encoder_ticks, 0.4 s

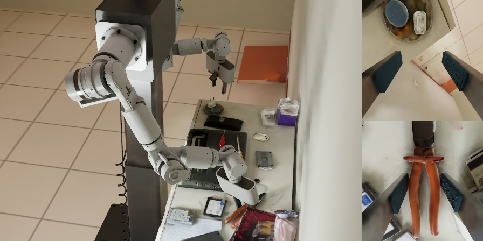R joints -68 94 52 -50 12 54 -27, 411 -99 23, 24 18 -96, 84 -52 11, 48. L joints -75 -94 76 -113 14 95 142, 191 602 106, -3 25 -97, -81 56 16, 59. Torso joints 414. Base. Camera 503 -1560 1453, -18 80 -58, 97 23 0
1279,3122,2644,1477,2185,2662,1745,48,1198,977,2910,759,2212,3130,3661,59,414,0,0,2048

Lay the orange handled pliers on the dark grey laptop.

1277,3111,2636,1424,2187,2708,1757,3,1198,977,2910,759,2212,3130,3661,60,414,0,0,2048
